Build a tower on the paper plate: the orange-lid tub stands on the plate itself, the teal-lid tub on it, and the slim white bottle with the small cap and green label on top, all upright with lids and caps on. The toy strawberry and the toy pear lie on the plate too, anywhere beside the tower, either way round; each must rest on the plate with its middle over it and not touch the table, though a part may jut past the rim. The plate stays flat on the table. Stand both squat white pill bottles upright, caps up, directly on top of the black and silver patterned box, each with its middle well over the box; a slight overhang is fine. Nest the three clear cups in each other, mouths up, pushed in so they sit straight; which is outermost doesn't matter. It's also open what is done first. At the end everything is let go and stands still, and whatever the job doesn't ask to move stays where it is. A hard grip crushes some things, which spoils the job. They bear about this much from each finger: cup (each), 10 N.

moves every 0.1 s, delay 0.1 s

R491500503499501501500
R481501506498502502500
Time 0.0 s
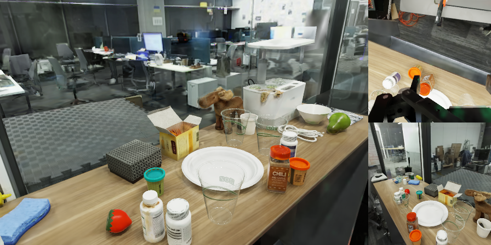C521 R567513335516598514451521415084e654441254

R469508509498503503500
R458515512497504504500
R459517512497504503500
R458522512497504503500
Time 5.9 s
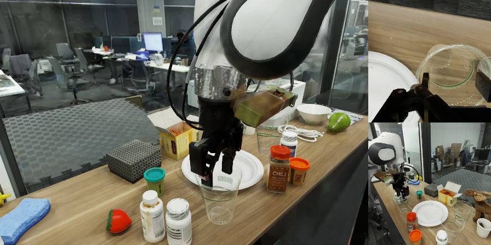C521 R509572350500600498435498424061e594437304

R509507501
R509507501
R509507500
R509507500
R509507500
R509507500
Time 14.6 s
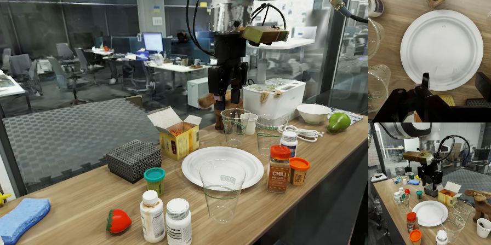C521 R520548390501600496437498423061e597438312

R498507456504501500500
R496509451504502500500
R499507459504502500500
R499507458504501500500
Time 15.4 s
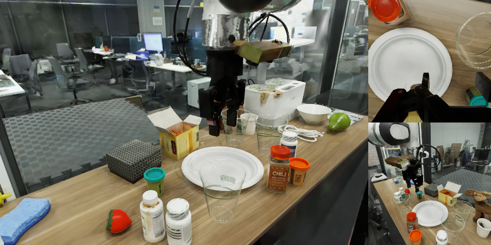C521 R514554367501600496437498423061e599436304

R501504468504501500500
R502503472504501500500
R503502476504501500500
R504501479504501501500
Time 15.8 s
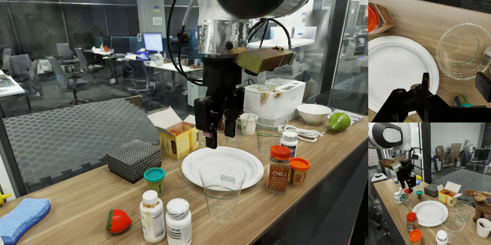C521 R512556360501600496437498423061e599435302

R504501482505501501500
R505501484504501501500
R505500484504501500500
R505500486504501500500
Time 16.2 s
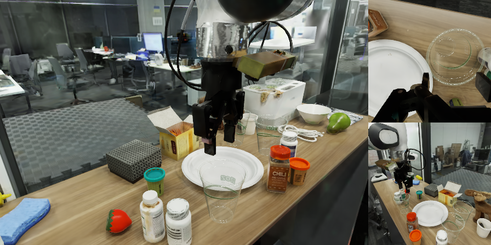C521 R511557356501600496437498423061e599434301

R504499486504501500500
R504499486504501500500
R505499488504501501500
R506499491504501501500
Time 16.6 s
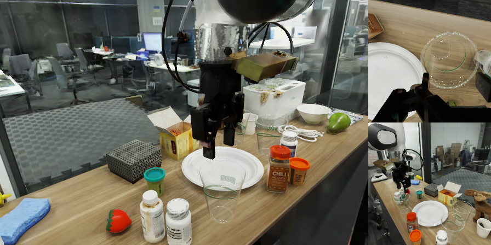C521 R510557353501600496437498423061e599434300

R507498493504501501500
R507498494504501500500
R507498494504501500500
R507498494504501500500
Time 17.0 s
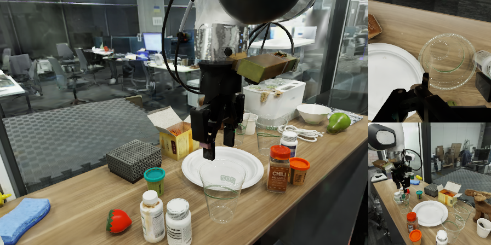C521 R510557353501600496436498423061e600434300

R506499495504501500500
R505499497
R504499499
R502500501
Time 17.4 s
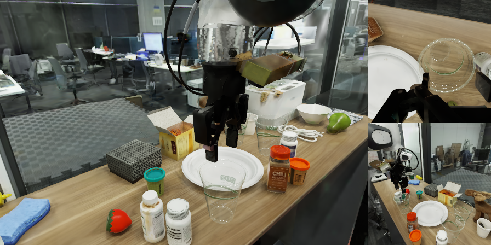C521 R512557351501600500436501423061e602433298

R501500503
R499501503
R498501502
R498501501
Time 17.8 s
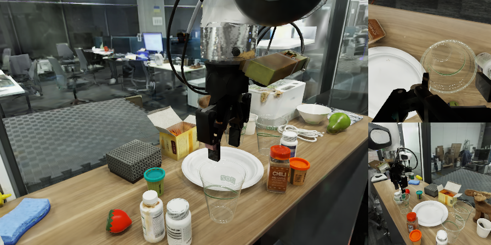C521 R513556351501600500435501424061e602433298

R497501500
R498501501
R498501501
R498501501
R498501501
R497515501
R497525501
R497533501
R498531501
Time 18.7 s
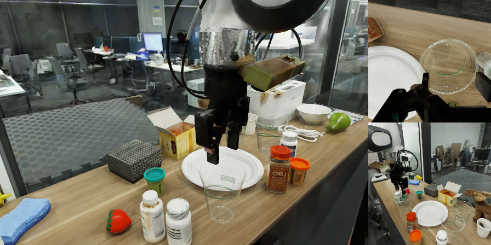C521 R512561351501600500436501423061e600434299

R499528500
R500522500
R501517500
R502512500
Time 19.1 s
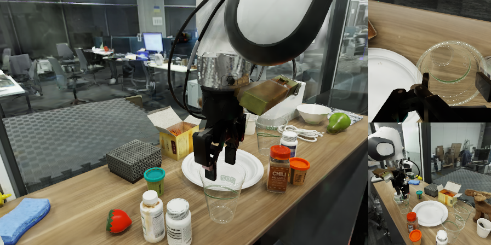C521 R511568351501600500436500423061e596436303

R503511500
R503510500
R503510500
R504510500
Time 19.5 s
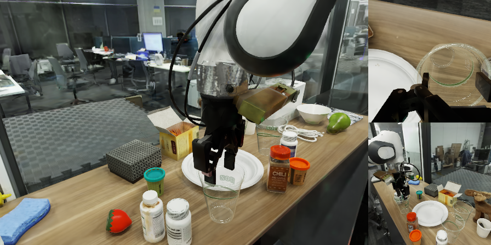C521 R511571351501600500436500423061e595437304

R504510500
R504508500
R505507500
R505507499
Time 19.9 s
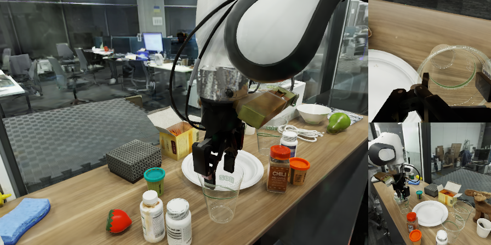C521 R511572352501600500436500423061e594437304

R505507499
R505507499
R505507499
R505507499
R505506499
R504506499
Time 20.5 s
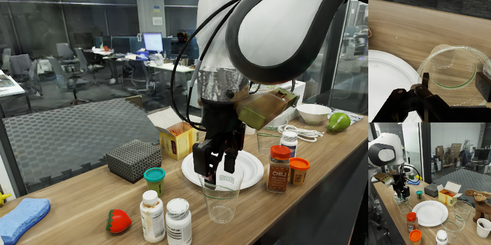C521 R511572352500600500436501423061e595437304

R504505499
R503505498
R503505498
R503505498
R503505498
R503505498
R503505498
R503505498
R503505498
R503505498
R503498498
R503491498
R503481498
R504471498
R504472498
R503474498
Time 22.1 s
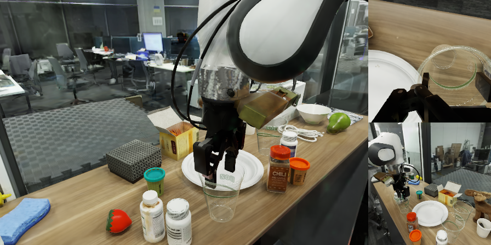C521 R511570352500600501436501423061e595437304

R503479497
R502484497
R502487496
R502487496
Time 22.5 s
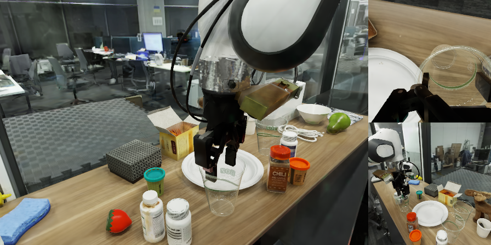C521 R511568352501600501436501423061e597436302

R501488497
R500490497
R498494498
R498498499
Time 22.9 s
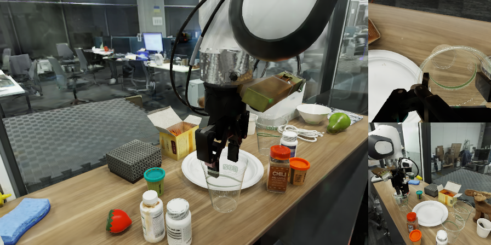C521 R512565351501600501435501424061e598435301

R498502499
R499503500
R499503501
R499503501
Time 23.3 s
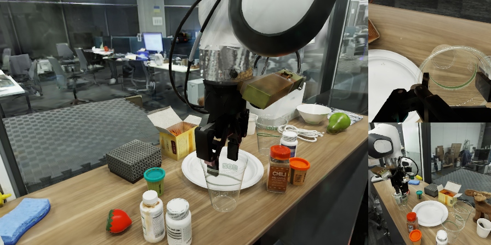C521 R512564351501600500436501424061e599435301

R499503501
R499503501
R499503501
R499502502
R499501502
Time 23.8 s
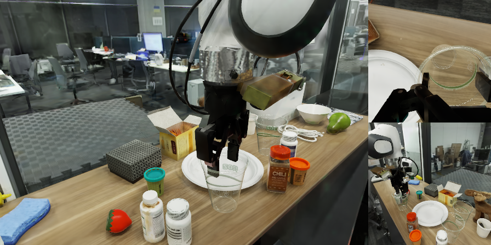C521 R512565351501600500436501423061e598435301

R498500502
R498500501
hold
hold
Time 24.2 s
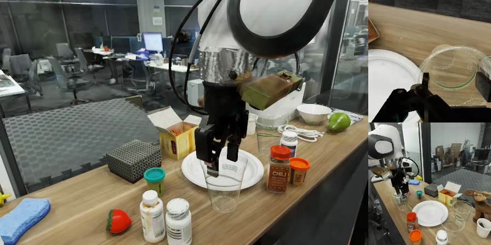C521 R512565351501600500436501424061e598435301

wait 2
R502494502
R503489504
R509478518
R515469530
R519465539
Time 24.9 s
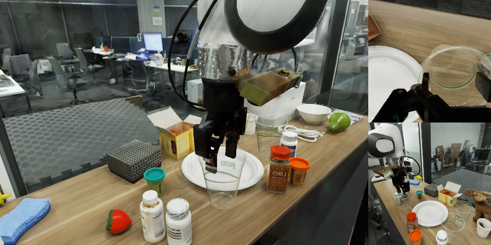C521 R512562355501600500436501423061e599435301

R521465542
R521469541
R515479526
R514481525
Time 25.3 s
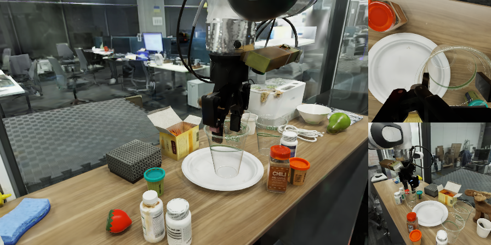C521 R517553369500600501435501424061e601434302

R514482528
R515480535
R512485528
R512486531
